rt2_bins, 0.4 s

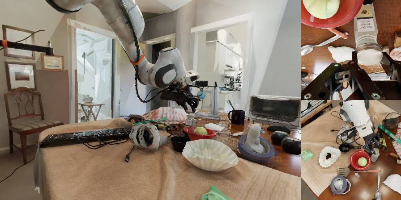R 849 40 128, 61 3 -79, -4 100 0, 43. Camera 168 -378 244, 68 73 -9, 73 -68 2

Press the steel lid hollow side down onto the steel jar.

0 130 128 125 128 128 128 247
